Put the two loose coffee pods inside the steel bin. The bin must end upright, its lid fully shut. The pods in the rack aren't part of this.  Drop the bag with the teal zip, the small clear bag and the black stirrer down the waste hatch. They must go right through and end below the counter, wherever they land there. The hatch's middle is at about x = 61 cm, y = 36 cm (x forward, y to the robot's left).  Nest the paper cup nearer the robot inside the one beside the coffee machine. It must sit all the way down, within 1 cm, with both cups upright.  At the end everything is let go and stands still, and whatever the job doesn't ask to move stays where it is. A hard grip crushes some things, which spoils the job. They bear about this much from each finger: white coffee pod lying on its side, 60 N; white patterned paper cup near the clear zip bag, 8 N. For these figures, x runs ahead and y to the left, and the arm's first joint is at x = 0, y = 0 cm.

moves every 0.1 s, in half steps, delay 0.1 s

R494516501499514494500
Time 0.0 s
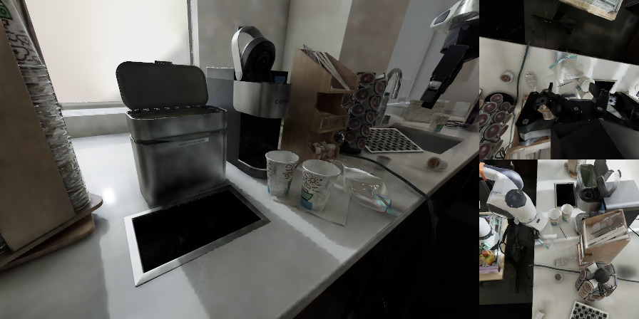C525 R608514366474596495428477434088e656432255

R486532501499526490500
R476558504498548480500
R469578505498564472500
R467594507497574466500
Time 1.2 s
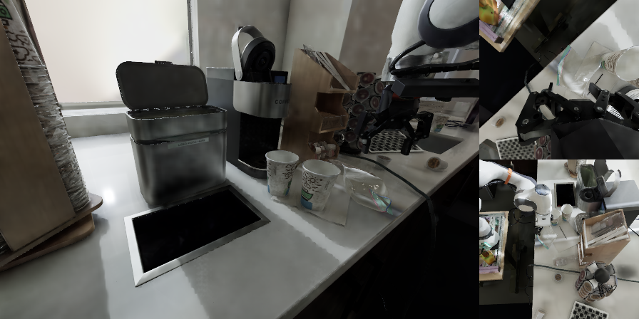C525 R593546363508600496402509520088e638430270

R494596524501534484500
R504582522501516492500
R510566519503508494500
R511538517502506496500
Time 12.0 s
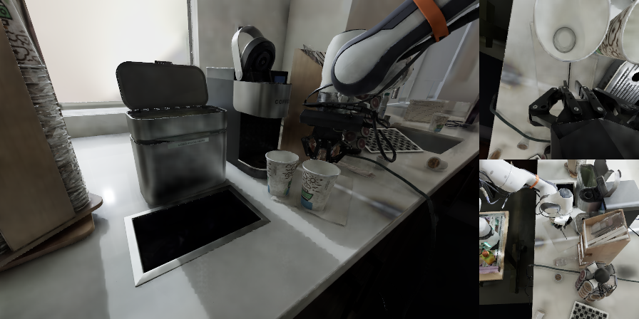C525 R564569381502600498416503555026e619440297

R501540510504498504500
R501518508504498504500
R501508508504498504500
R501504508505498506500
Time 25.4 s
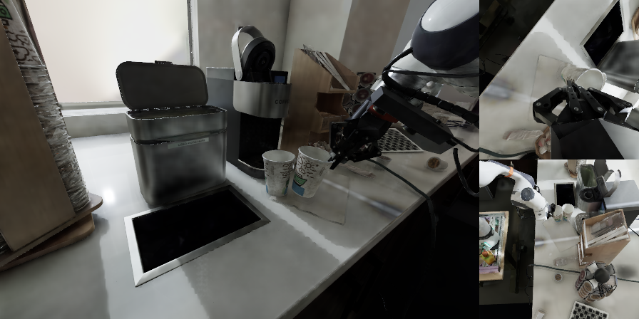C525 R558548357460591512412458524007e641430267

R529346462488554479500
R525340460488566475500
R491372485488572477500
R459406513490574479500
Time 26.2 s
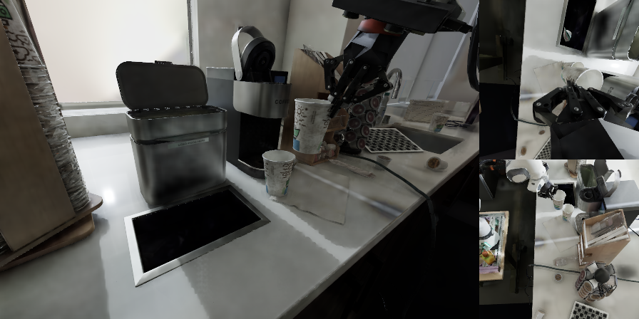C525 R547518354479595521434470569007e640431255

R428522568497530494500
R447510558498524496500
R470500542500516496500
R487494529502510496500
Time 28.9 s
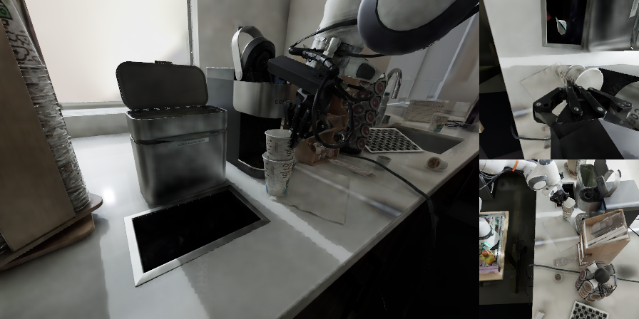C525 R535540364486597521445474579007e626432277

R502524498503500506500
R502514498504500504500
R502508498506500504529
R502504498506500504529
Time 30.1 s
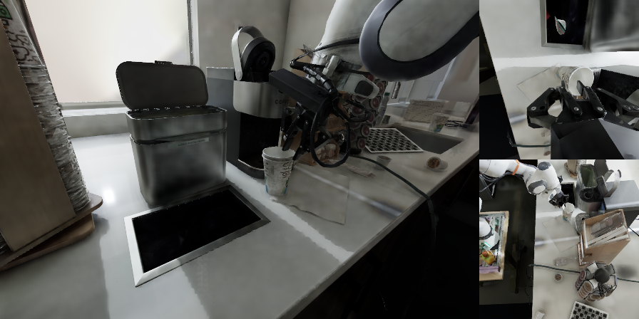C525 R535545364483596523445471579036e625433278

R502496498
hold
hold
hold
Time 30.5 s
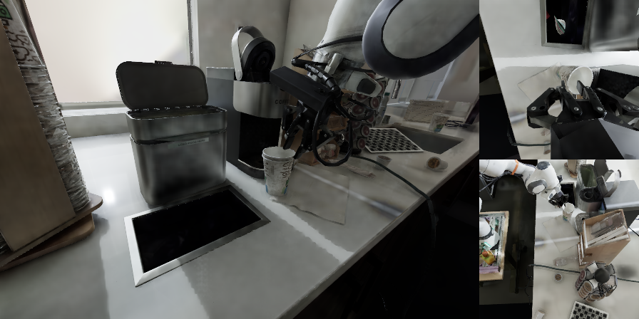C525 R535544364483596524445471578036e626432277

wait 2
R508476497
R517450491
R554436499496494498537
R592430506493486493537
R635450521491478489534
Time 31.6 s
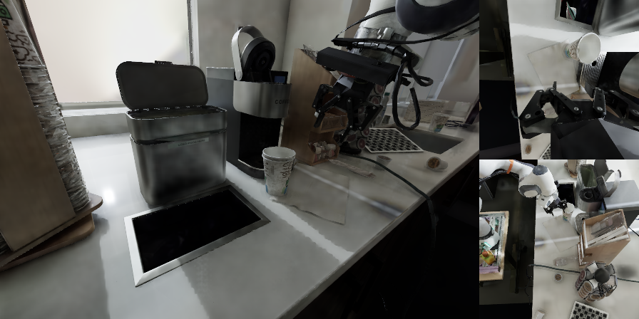C525 R562534372487597519435478573072e634430268

R660514560483464489500
R653516571485466491500
R644516582485468491500
R638522596485470491500
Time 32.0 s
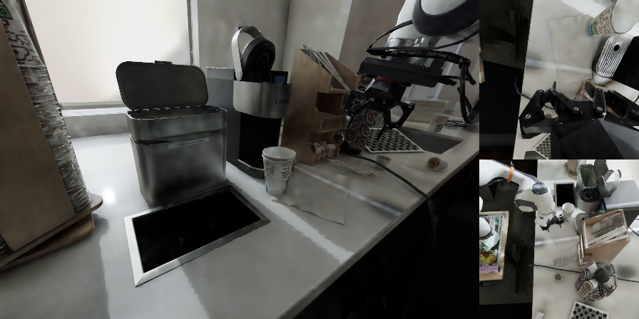C525 R589536381492599512424486563072e637430270

R636528606485472491500
R635534616485472489500
R634538620485472489500
R634550622485472489500
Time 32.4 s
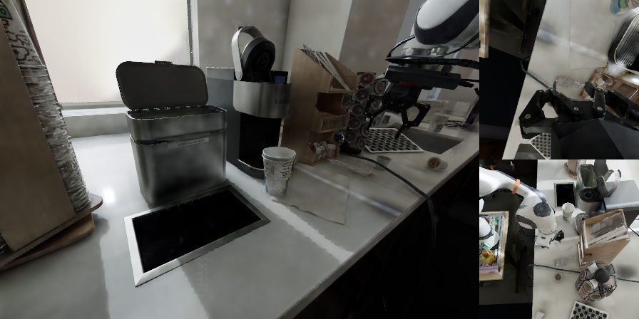C525 R612539394494600507417491555072e637432280

R632560622485472489500
R615584610487478491500
R596602598489484493500
R566608578492488497500
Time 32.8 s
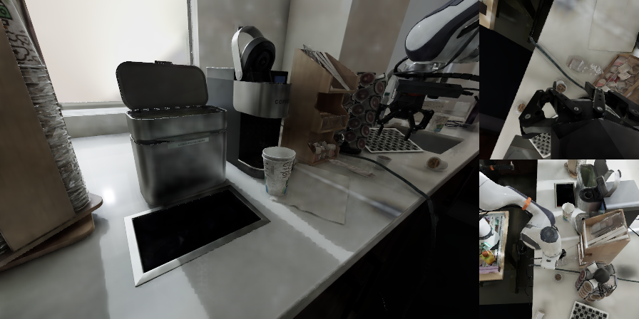C525 R635549409500600502411499546072e636437297

R543606564494490499500
R524584552498492502500
R512562543500494502500
R505534537
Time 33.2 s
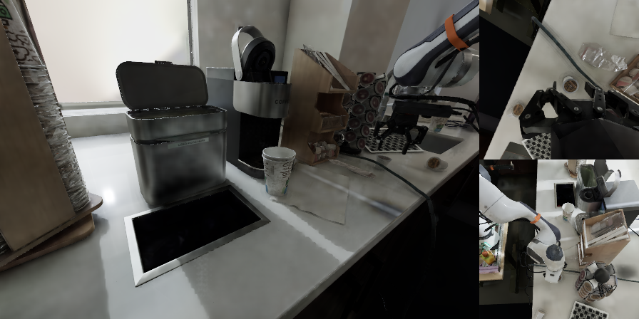C525 R641562414501600499411501545072e635443307

R499516530
R498506526
R496504522
R496506520
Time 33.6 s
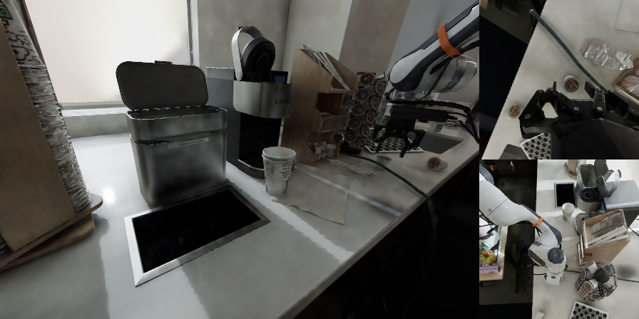C525 R641564416501600499410501544072e635444310

R498508518
R499508512
R501506508
R500502502
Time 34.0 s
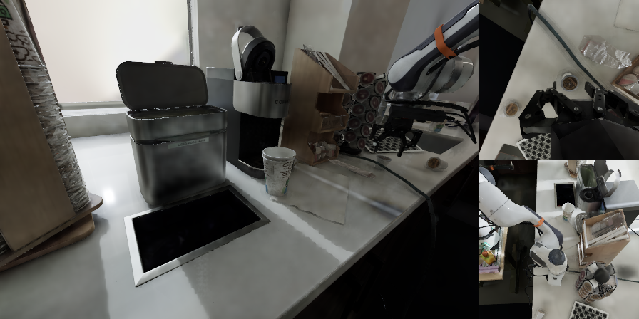C525 R641565418500600500410500543072e635445311

hold
R498496498
R498496496
R498496496
R498498496
R498498496
R498498496
R498498496
R498498496
R498512496
R498526498
R498532498
R500538500
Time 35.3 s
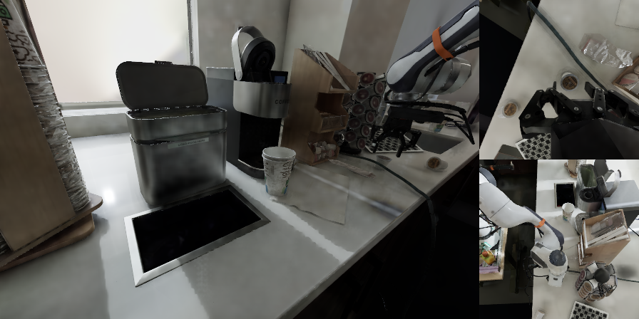C525 R641566418500600499410500543072e635446313

R500532502
R500524504
R499516506
R501510506
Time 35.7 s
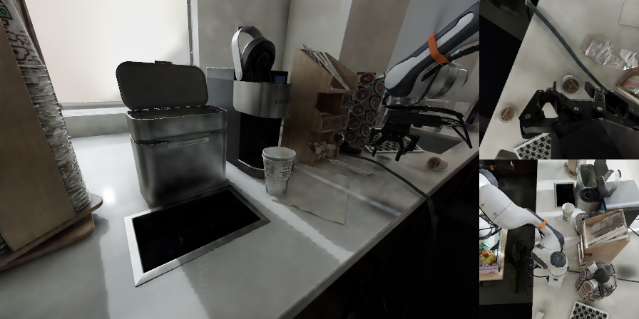C525 R641569418500600498410500543072e634447314

R502508504502500498460
R502508500502500500460
R500506498500500500460
R500502498500500500460
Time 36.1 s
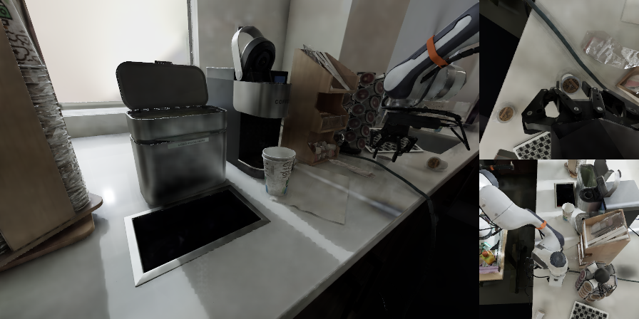C525 R641570419500600500410500543055e634448314

R500500498500500500460
R500500498500500500460
R496472496500500500460
R493444493
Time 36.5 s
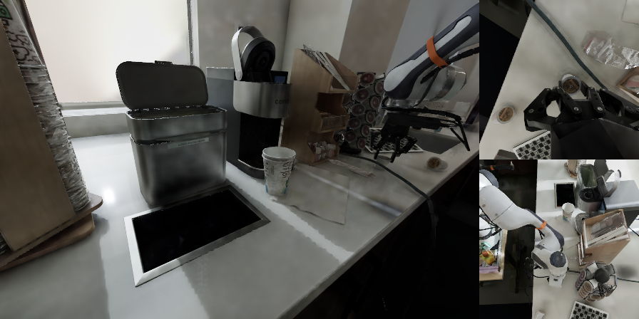C525 R641570419500600500410500543050e634447314

R476394476
R460352456500496500490
R433338418498490500490
R413344384500486500490
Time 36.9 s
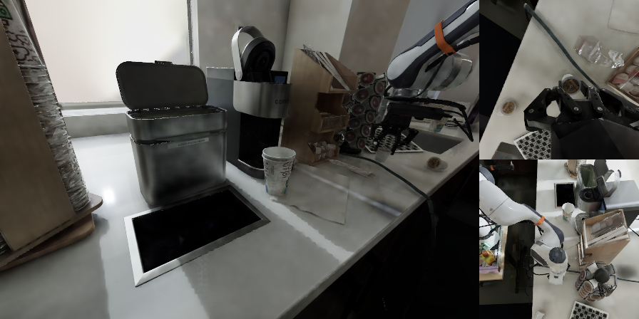C525 R636556418498600502408497540050e635442306

R400368355500484500490
R393388340500484500490
R387404338500484500490
R383414344500482498490
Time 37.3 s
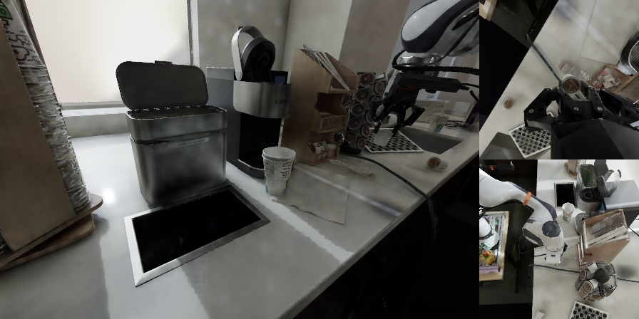C525 R618538402494600504405493531050e636434288

R376422355502480498490
R371428365504476498490
R366434376504476500490
R363440386504476500490
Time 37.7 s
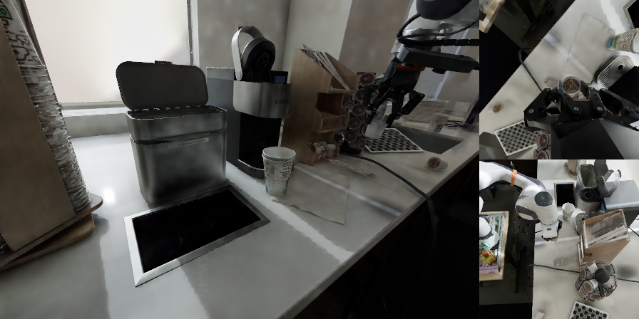C525 R598529386491599505402490519050e638431273

R360444394504478500490
R354446397502478502490
R350448403502478504490
R345448409502478504490
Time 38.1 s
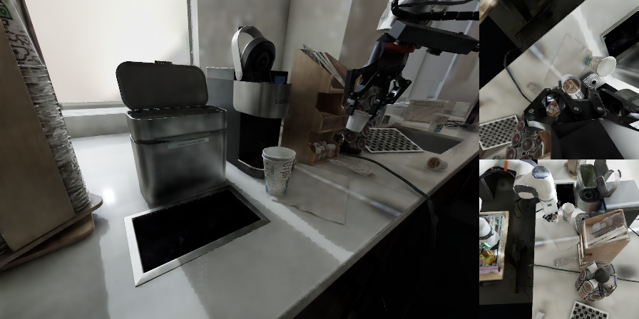C525 R574521372488599508401487503050e639430265

R340448426502476504490
R332446444501476506490
R324448465501478506490
R317456484500480504490
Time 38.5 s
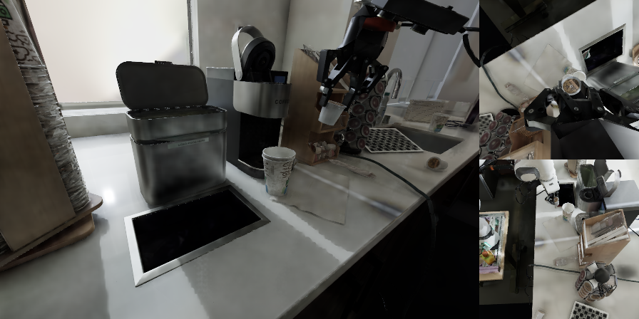C525 R549514360483598510402484487050e637430264

R309464506500482502490
R301470523500482502490
R302476539500482500490
R303478554500484500490
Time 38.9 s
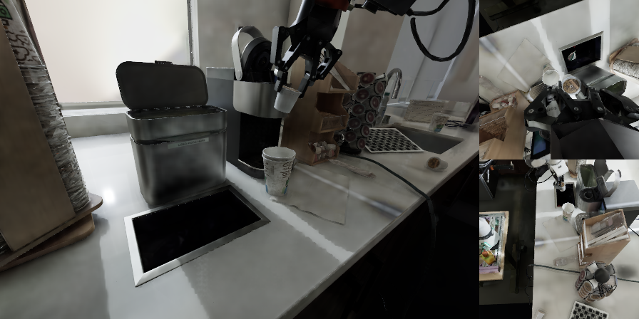C525 R522508357477597509405480475050e628432273

R306484566502484498490
R307490572502484496490
R320508583503488494490
R333524594501494494490
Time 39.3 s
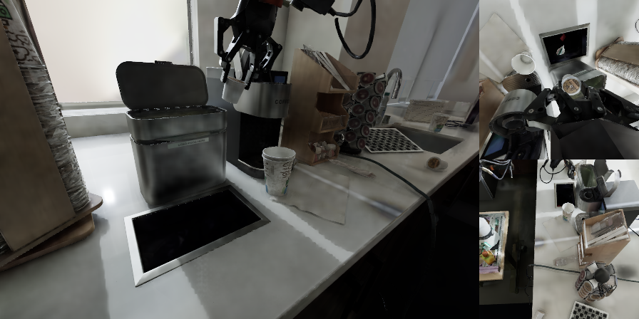C525 R494506363472596508410477464050e611440289

R363536597501500492490
R385538597503504494490
R412514587504506496490
R434492569506506499490
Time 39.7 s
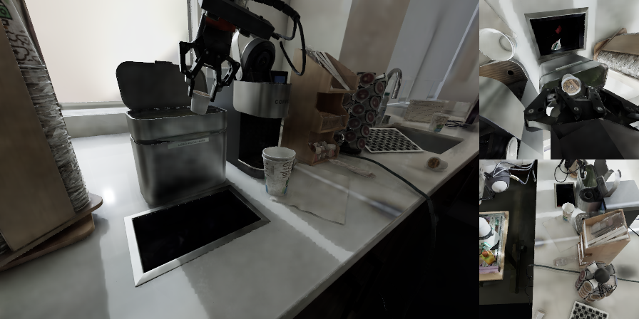C525 R474515375473596505411477461050e593458304

R460492543504506494490
R478492524504506494490
R489492513507504493490e468544503
R497492506507504493490
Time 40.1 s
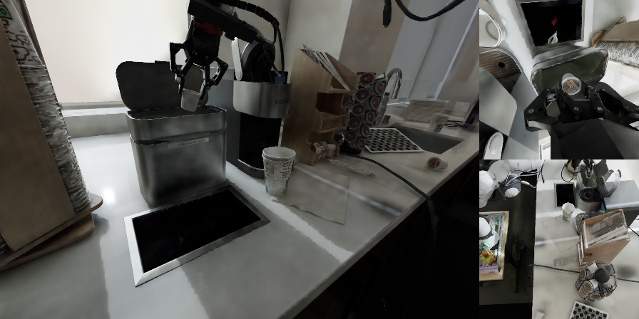C525 R469515380471596505411475461050e586468308

R504492502507504491490
R506494503505504490490
R504492502505506492490
R500490504504504496490
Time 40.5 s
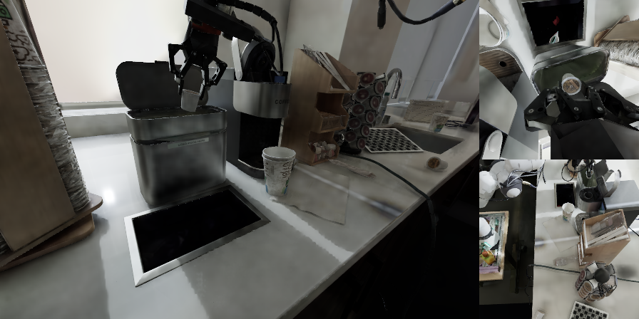C525 R470515379475597506410479462050e584470308

R500490504
R502492504
R502496504
hold
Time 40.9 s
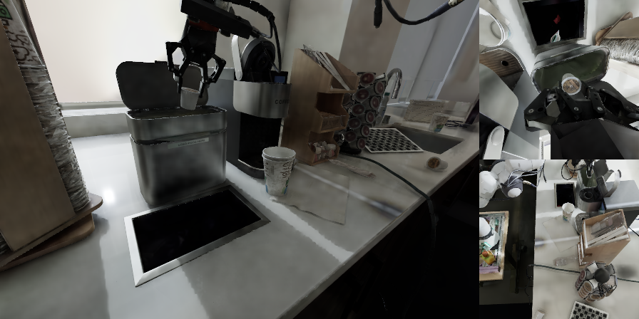C525 R469514380475597508410480462050e583471308

hold
hold
hold
hold
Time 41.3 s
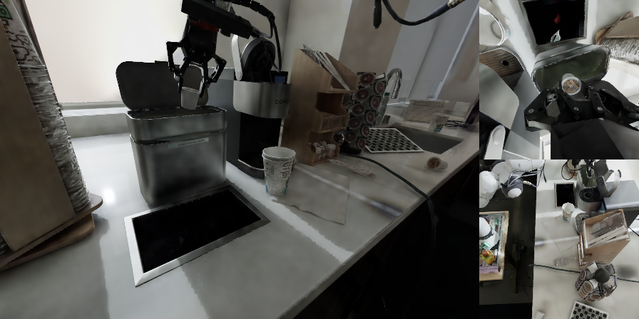C525 R469515380475597508409480463050e583473308

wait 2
R498528498498500498490
R494556499496500496490
R490590499497500494490
R486614501497500492490
R482620502499500494490
R477616506
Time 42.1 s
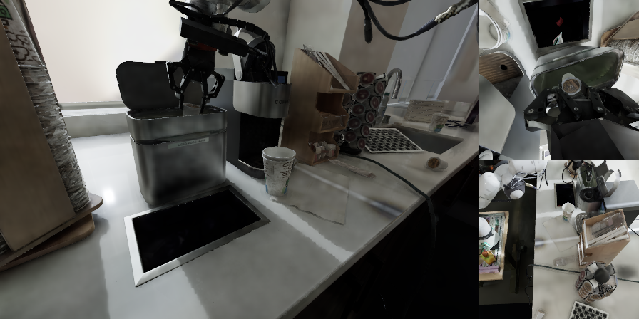C525 R469526380480598505409483463050e581476309

R475610508
R477606508e488530503
R481592506
R483582507
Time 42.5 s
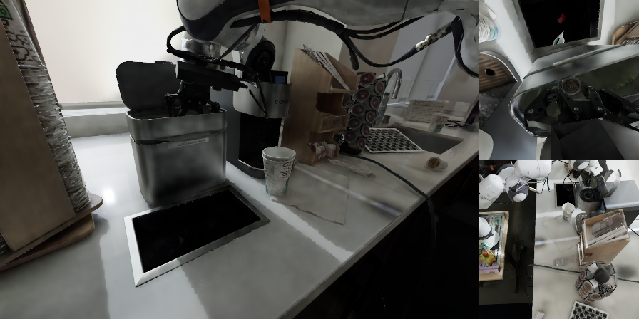C525 R467544380481598504409484463050e579482311

R486566505e490524501
R488554505
R490544505
R490538505
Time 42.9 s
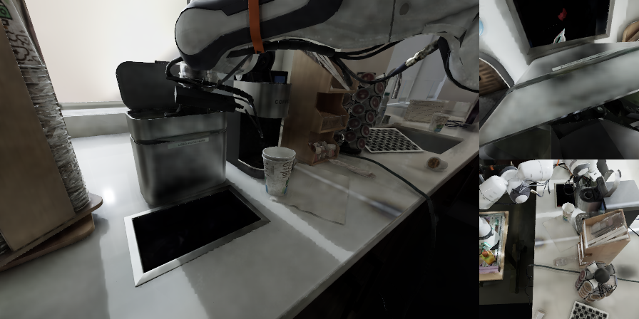C525 R465554381481598504409484463050e578486311

R492526505e494510497
R494514503
R494506503
R494500501e498500498
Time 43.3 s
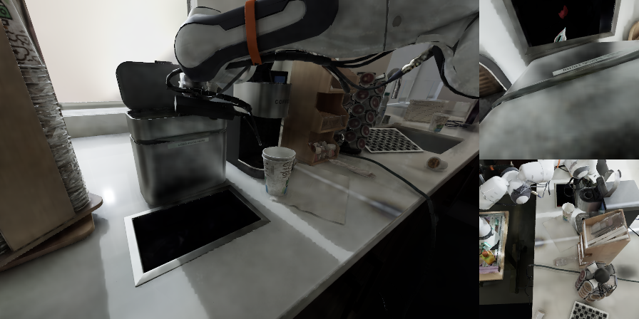C525 R465558381481598505408484463050e577488311

R494500501502500502514
R494502503502500502513e498500498
R496502502502500502513
R496502502500500502506
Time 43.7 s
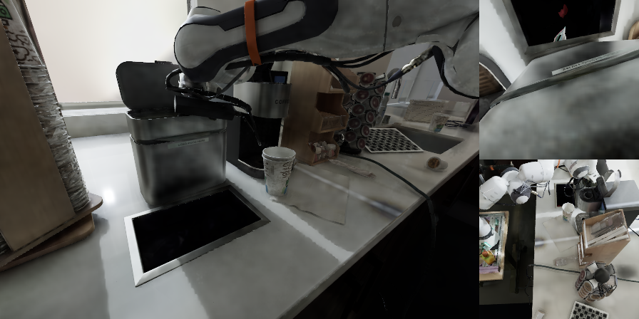C525 R464558381481598505408484463060e577488311

R496502500
R496502498
R496502498
R496502498
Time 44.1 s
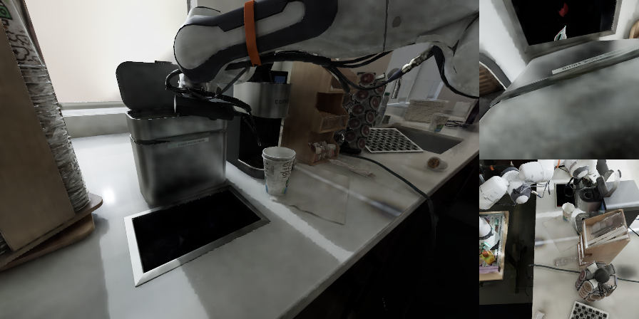C525 R464558382481598506408484463062e577488311

R496502498
hold
hold
hold
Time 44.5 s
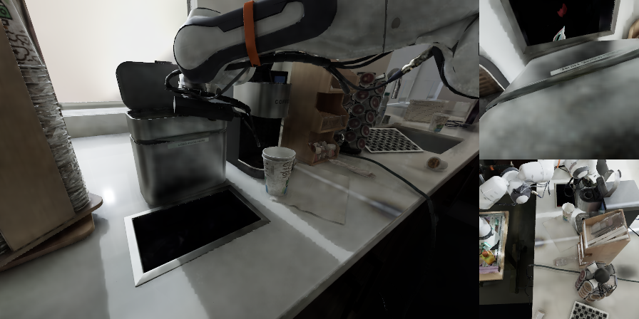C525 R464558381480598505408483463062e577488311

R504472500
R508444499
R514410497
R521382492
R529366488
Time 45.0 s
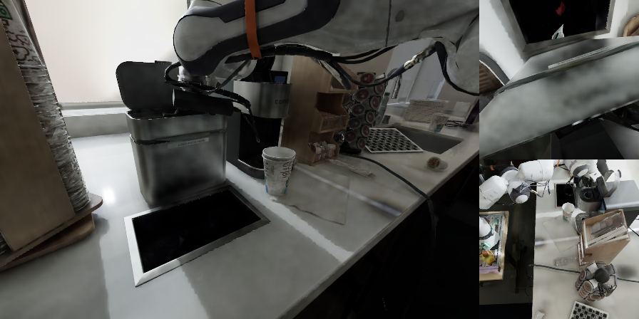C525 R463551382478597507409482463062e577485311

R535362485498500496500
R535358485500500498500
R538358483
R555364469498500498500
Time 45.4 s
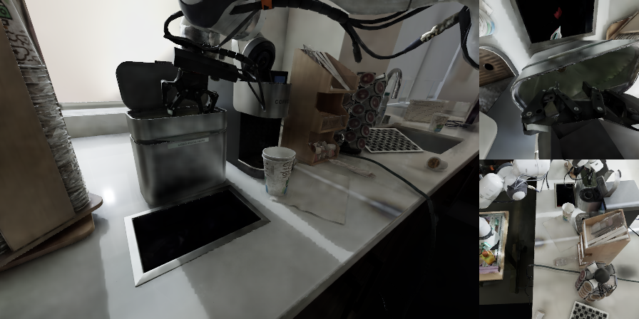C525 R465530381476597508409481463062e580477309

R570370454498500498500
R603408426497500494500
R605448427495500492500
R633476401493500489500
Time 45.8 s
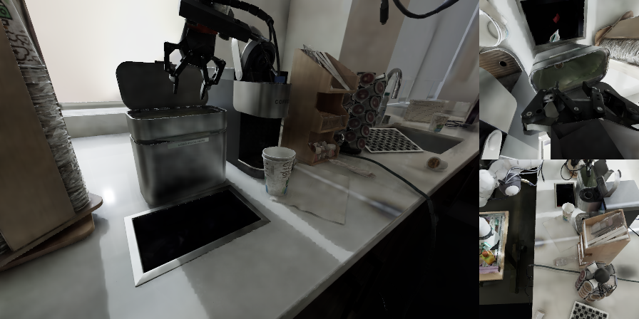C525 R470514378475596509410480462062e586466305

R665500398493498487518
R696514394495496486518
R725528409497490486515
R742548420497488484506
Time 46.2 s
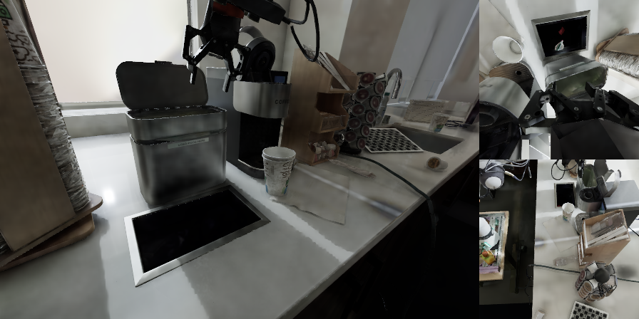C525 R486510369477597507409481462078e600449297

R749566433497486484500
R743568446501486486500
R734560464503486490500
R725552477503486492500
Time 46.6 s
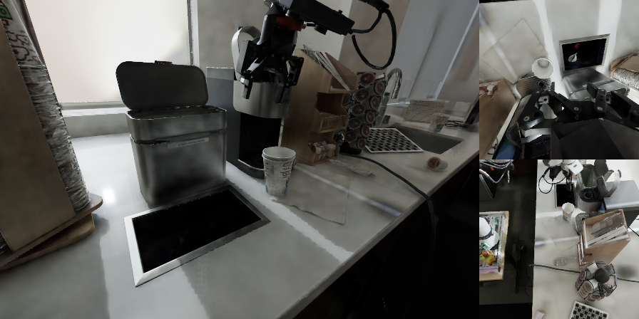C525 R517517365484599504410487457081e618436285

R717552494505484492500
R708552508505484492500
R697556525505484492500
R687558538503484492500
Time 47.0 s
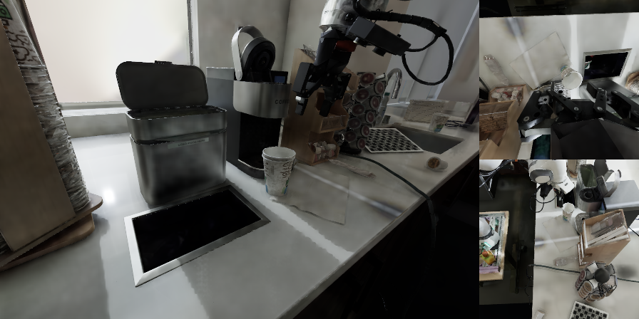C525 R547524369487599505413491452081e630432276

R676560553503484492500
R669560565505484492500
R662560574505484490500
R658562580505484490500
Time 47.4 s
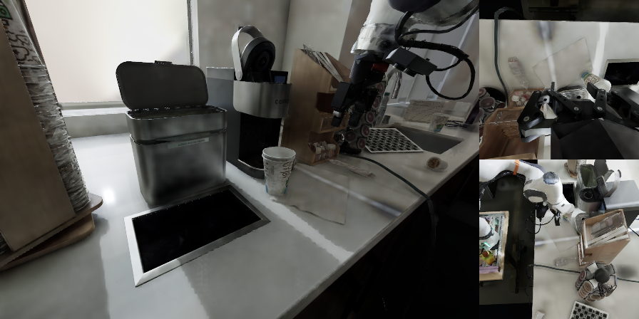C525 R574532379488599505415492447081e635431276

R655566587503484488500
R653570591503482486500
R643586592501482486500
R632598596501482486500
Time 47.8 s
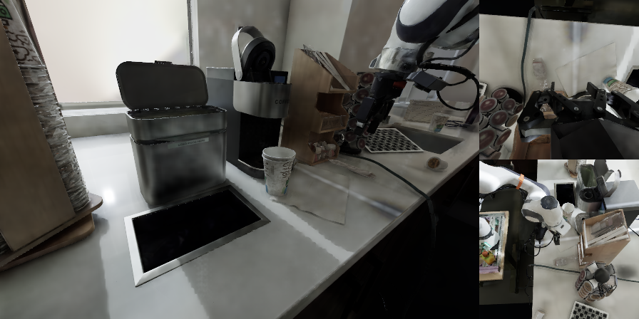C525 R598540392490599506418495443081e635432282

R595626582501486488500
R561650567499490492500
R524652548498492496500
R505644535496494498500
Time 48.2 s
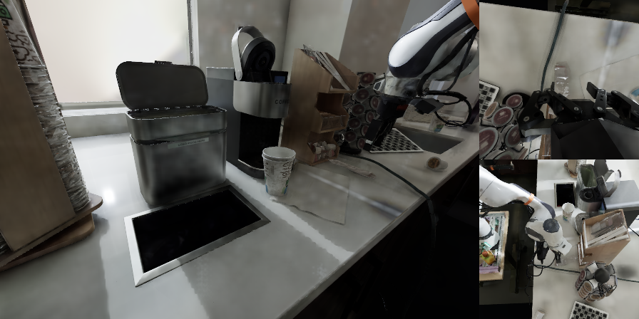C525 R614557403494600507421500439081e632437295

R496612526498494498500
R492584519
R489558513
R489542509
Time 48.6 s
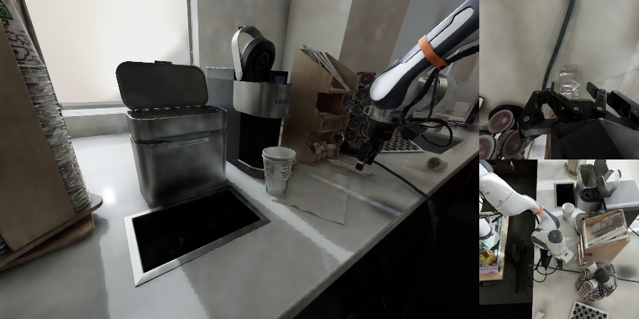C525 R615575407496600506421501439081e627443306

R490526505e489514517
R490514501e491508509
R490508499
R490504499
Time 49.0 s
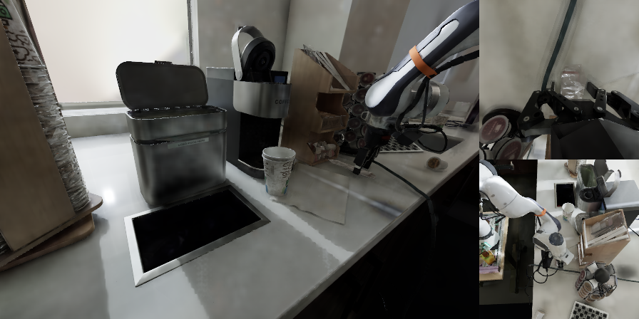C525 R615579408495600507421500439081e625445309

R490504497
R490504497
R492504497
R494504497
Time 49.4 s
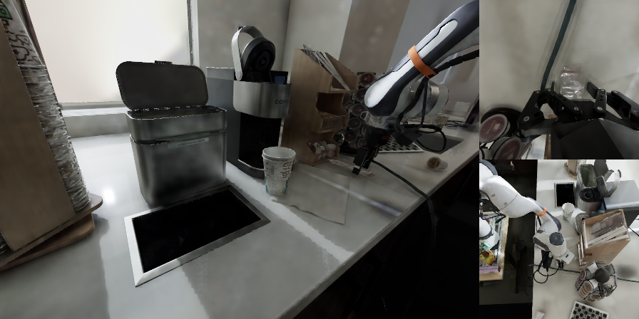C525 R614579408495600507422500438081e625445309

R496502498
hold
hold
hold
R498500500498500500460
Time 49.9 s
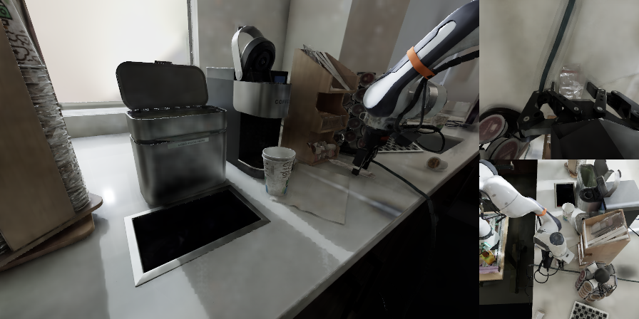C525 R614579408495600506422500437081e625445309

R498500500498500500460
R498500500498500500460
R500500500498502500460
R500502498498502500460
